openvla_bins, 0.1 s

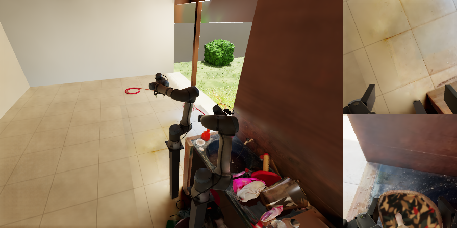R 594 111 1779, 56 52 65, 50 41 -76, 77. L -138 -206 2043, 0 69 72, 100 4 -4, 88. Camera 1208, 0 -86 -51

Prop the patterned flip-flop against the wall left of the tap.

137 128 136 137 135 126 107 128 128 128 128 128 128 255
